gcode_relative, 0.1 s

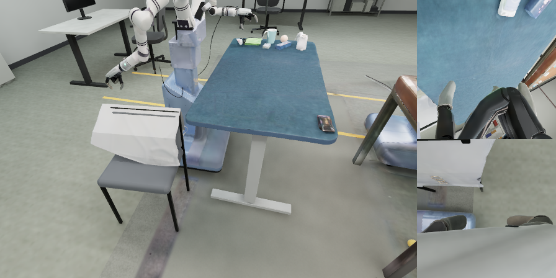R -413 -374 -34, 4 -41 -91, -100 -8 0, 53, tips -19 88 128, -32 132 146, -28 70 86, -43 79 73, -62 80 69. L 321 410 178, 41 -53 -74, 89 7 45, 100, tips 26 66 139, 37 158 147, 33 78 77, 44 84 63, 57 82 49. Camera 481 -1476 601, -20 74 -64, 97 24 -2

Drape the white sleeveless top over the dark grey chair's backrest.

T1 G91 G1 X-2.8 Y-0.9 Z20.2 A0.0 B0.0 C0.0 S59.5
